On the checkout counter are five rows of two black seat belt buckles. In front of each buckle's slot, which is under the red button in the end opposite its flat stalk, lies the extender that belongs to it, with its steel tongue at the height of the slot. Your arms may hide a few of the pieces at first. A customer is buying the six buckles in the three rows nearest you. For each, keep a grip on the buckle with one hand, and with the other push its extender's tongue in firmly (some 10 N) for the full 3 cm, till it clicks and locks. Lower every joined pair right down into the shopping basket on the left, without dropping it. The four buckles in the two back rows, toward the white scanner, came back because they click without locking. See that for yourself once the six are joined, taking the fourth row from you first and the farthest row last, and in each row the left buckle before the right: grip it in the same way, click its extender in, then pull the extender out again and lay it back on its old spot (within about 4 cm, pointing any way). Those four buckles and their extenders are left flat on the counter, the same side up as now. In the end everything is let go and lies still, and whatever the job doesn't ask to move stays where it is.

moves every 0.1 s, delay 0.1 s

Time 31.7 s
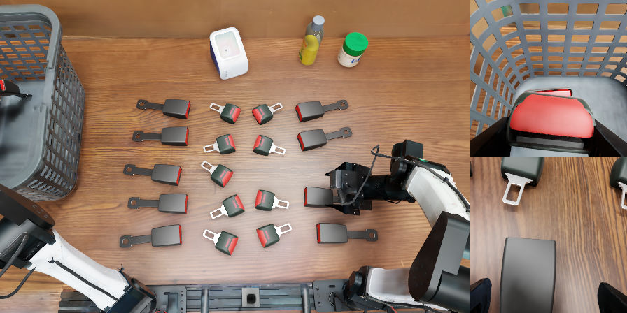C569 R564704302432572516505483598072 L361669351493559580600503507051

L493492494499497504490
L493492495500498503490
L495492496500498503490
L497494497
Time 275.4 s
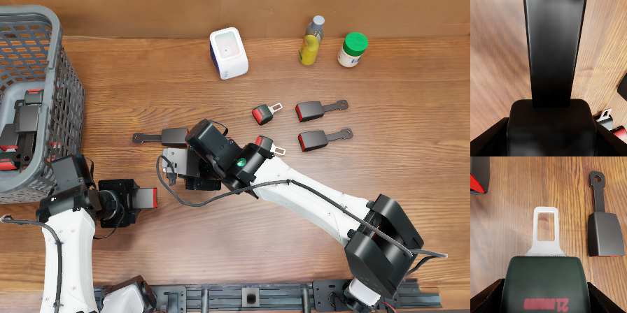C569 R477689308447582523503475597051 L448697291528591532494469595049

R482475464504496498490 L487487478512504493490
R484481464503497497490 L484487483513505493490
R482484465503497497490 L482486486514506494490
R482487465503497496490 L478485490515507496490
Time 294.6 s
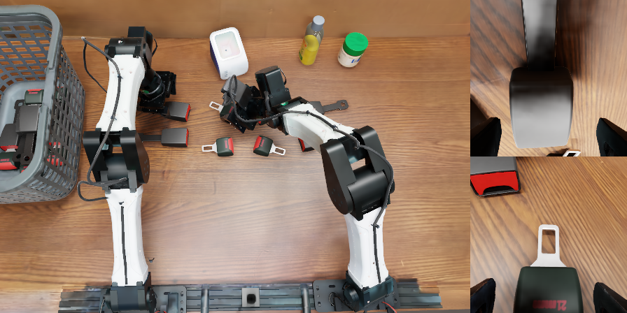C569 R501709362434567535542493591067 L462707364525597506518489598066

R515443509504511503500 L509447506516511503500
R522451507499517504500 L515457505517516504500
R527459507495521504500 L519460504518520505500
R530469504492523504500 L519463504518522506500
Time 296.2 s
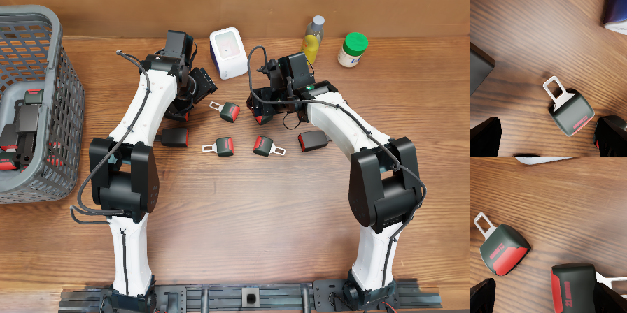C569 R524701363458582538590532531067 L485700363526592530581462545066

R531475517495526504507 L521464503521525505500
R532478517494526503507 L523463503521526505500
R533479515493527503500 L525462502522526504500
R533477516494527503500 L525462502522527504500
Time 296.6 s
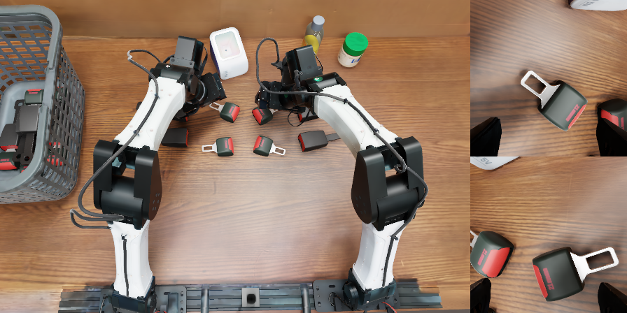C569 R530701363463587534593537505073 L491700363529589536590462520066

R534476516494527503500 L525463501521527504500
R534476516494527503500 L525462502522527504500
R534476516494527503500 L526462501522527504500
R534477514494527503500 L526462500522527504500
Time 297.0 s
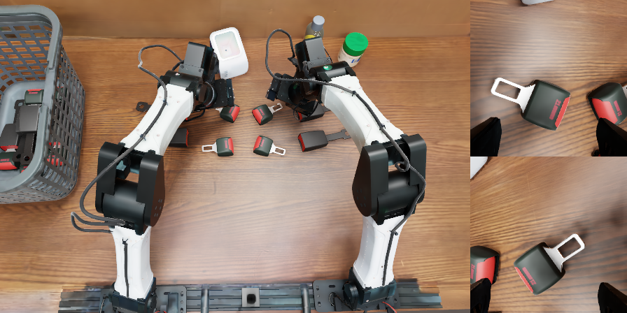C569 R538700363469591529590538477073 L498700362534585540594466494066

R533477514494527502500 L527461501523527503500
R533478513494526502500 L526461501523527503500
R532478513495526502500 L526461500522527503500
R533478512494526503500 L527461500522527504500
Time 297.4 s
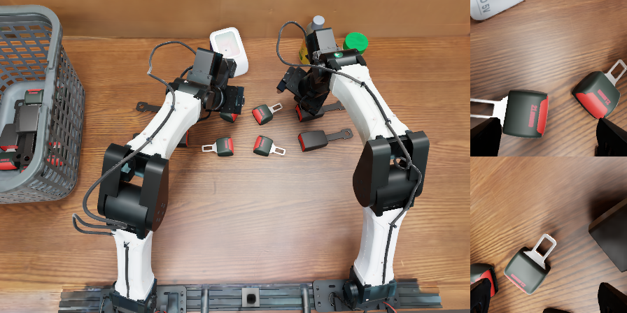C569 R545699364472594521580535451073 L504699362540581543590473467066

R532478511494526503500 L528464500522527503500
R530478512494525504500 L528468499522528503500
R530479511494525504500 L527477498520528504500
R529480510494525504500 L527485498519528504500
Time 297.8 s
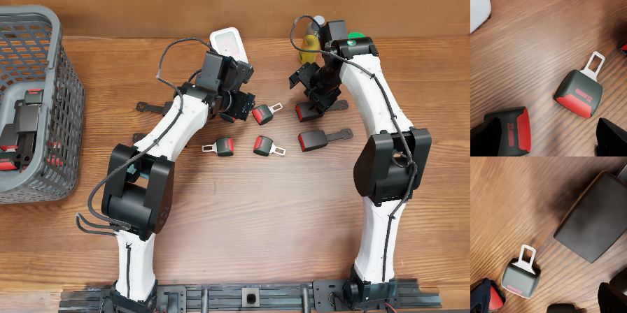C569 R553698364474596513565527429073 L511699361546577543581483444066

R530482509494525503500 L527486499519527504500
R530483509494525503500 L527489498518527504500
R530492510494525503500 L528497500517527504500
R529498510494524503500 L527501502517526503500
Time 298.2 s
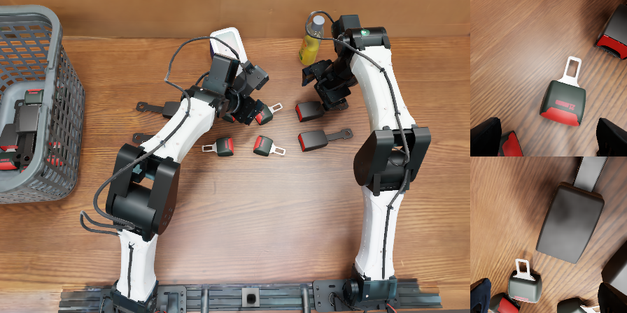C569 R559698364473596506545518413073 L518698361553574542565496425066

R523498508497518501500 L522497503514520502500
R516499508499512500500 L516494505510514500500
R511496508502507500500 L512492507508510499500
R510496508502505499500 L511492509507507498500
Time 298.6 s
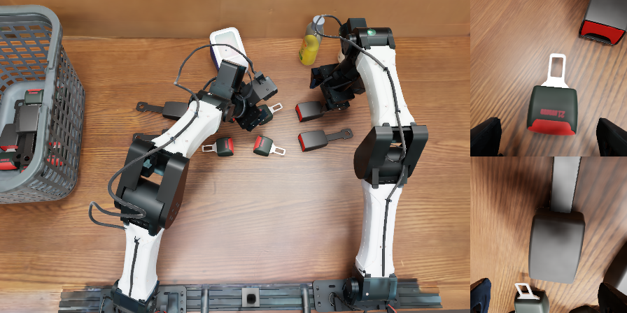C569 R564703365472596502530510405073 L522705359556574538553503415066

R511496506502504499500 L511489510506506498500
R512496508503503499500 L511485510506505497500
R512494507503503499500 L511483511507505497500
R512494507503503498500 L511483511507505497500
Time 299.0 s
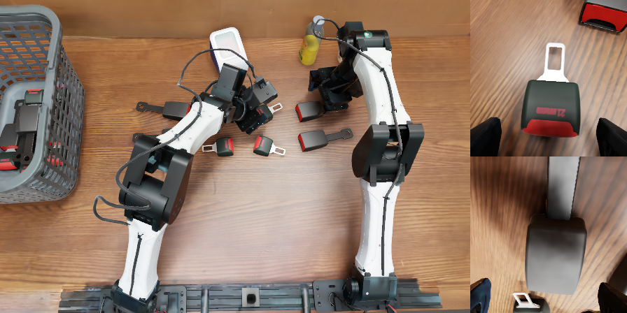C569 R563707365471596499529508405073 L523710359556575535551503414066

R512493508504503498500 L511483511507505496500
R512491508505502498500 L511482512507505496500
R512488508505502498500 L511478511507504496500
R512488507504502498500 L511476512507504496500
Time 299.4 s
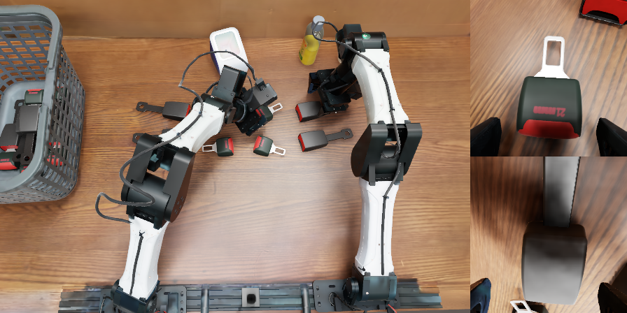C569 R563709365471596498528507404073 L523712359555576534551502414066

R512488506504502498500 L511474512508504496500
R512487507505502498500 L511475511508504496500
R512485506505502498500 L510476510507504496500
R511485505504502498500 L510476510507504496500
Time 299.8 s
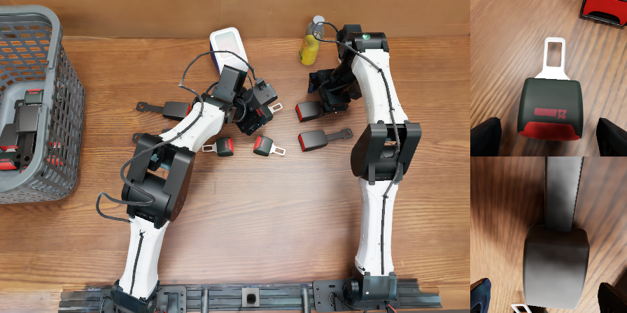C569 R564710365471596498528507404073 L523712360556576534550502414066

R507486504504501498500 L509479509506504497500
R504486505504500499500 L506485505504503498500
R502487503504500499500 L503491502503502499500
R501487504504500499500 L501496500
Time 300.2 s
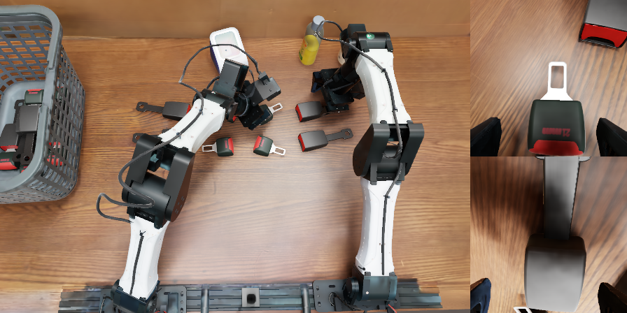C569 R566709366471596500526508404073 L525707362559572536548505412066

R501492501 L500497501
L499497500
R500503498 L499497500
R500503498 L499497500
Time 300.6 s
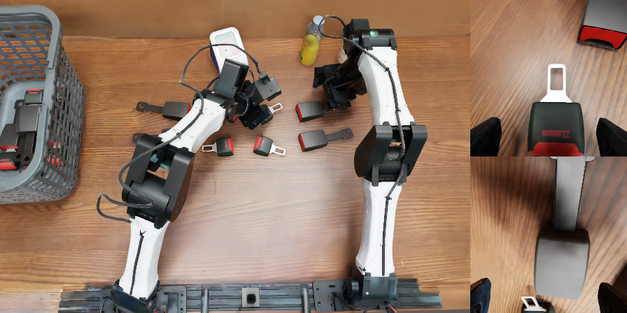C569 R566705367472596503527511404073 L526707362559572536547506412066

R500503498 L499498500
L499497500
L500498500
L500498500
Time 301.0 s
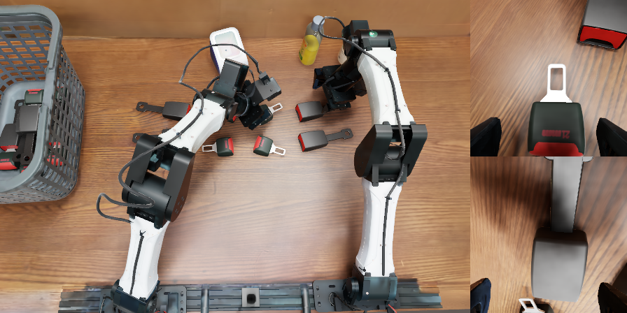C569 R566706367472596502527510404073 L526707362559572536547506412066

L499498500
L499498500
L499498500
L499498500
L499498500
L499498500
L500498500
R501510498497501499500 L500507499497499500500
R503521496494502498500 L499517498495498499500
R503526495493502498500 L499522497494498500500
R502531495492501499500 L499527496493498500500
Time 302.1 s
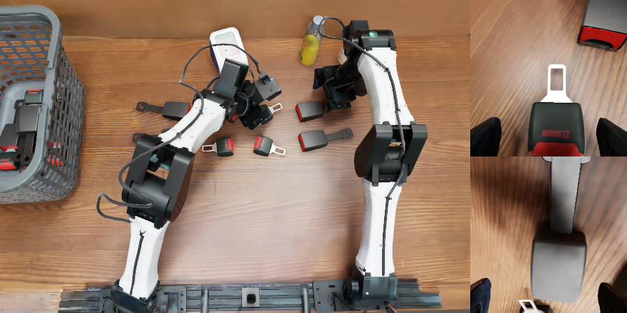C569 R567706367473596502526510404073 L526707362559572537547506412066

R501537493491501499500 L498533494492499501500
R501540494491500499500 L498538493491499502500
R500540492491500499500 L497544492490499502500
R500541492491500500500 L497547492490499503500
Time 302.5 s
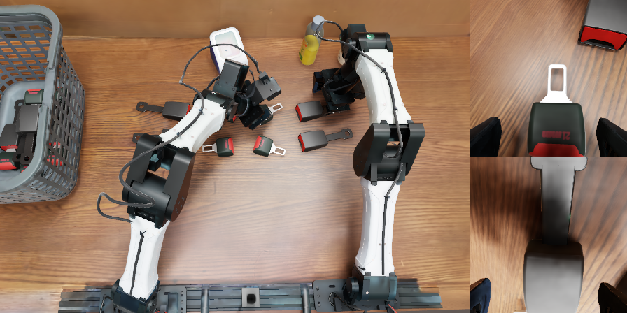C569 R567710366474596499526506404073 L526708362559572536548505412066

R500542491490500500500 L496547491490499503500
R500543490489500500500 L494547491490499504500
R501542490490500499500 L494546491491499504500
R501536492492500499500 L495547490491500505500
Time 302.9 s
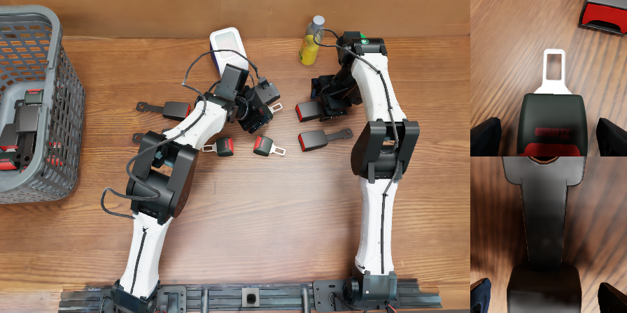C569 R567717365474596494526501403073 L525714361558574533548502412066

R501527493494500499460 L495541491492500504463
R501526492493500499460 L495536492493500504463
R501526491493500499479 L495530493494499503480
R501526492493500499485 L496530493494499503480
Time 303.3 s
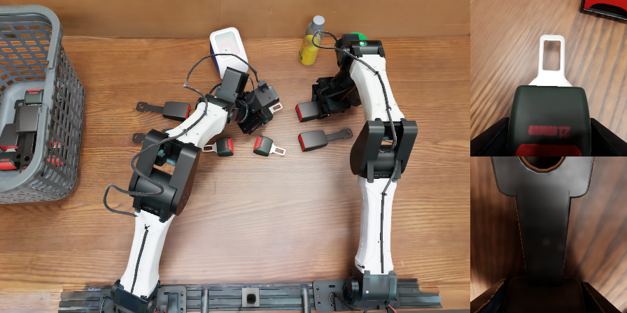C569 R567719365474596494526501403047 L525717361557576532548501412050

R501526492493500499484 L496531493494500503480
R501526492493500499484 L496531493494499503490
R500502498499500499490 L497508498498499501490
R500479505505500500490 L499485503503499500490
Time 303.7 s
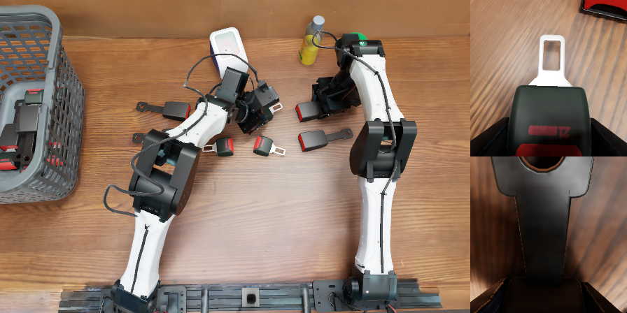C569 R567719365474596493526500403047 L525717361558575532548501412050

R498456508510500501490 L500465506506499498490
R497434512516500502490 L501445509510498496490
R498417505519500503490 L505429501511500497490
R497421506518500504490 L505434499510500497490
R498417498518500506490 L509433490510502498490
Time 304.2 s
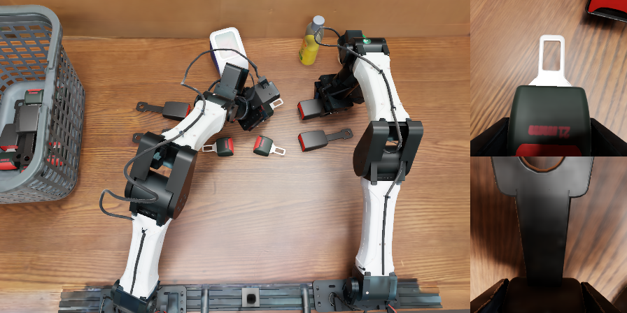C569 R568712365475597498526505403047 L525709361558574535548504412050

R502438485514500507490 L512451477507504500490
R506453471510500508490 L515463466504506503490
R508460465509500508490 L518468462504507504490
R503464477509499507490 L513472474505505502490
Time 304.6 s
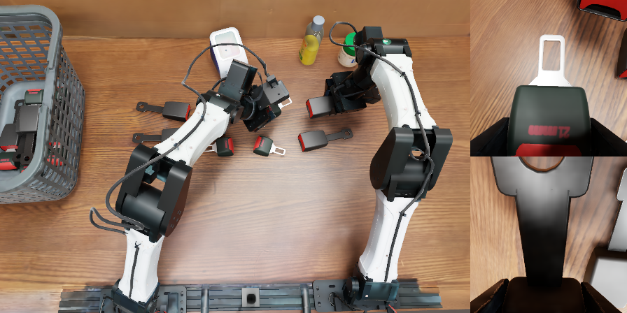C569 R572701357474596505523511403047 L529699353558574534544507410050

R502465478510499507490 L511474475505505502490
R502468476510499507490 L511476472505505503490
R505469467509500508490 L513476465504506504490
R504469478510499507490 L513475473505505503490
